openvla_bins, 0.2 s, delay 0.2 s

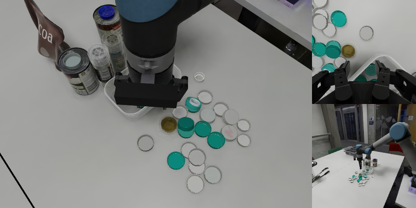R -9 -5 505, 0 46 89, -100 -6 3, 48. Camera 547, -1 -46 -89

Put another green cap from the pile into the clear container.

139 145 119 128 152 174 152
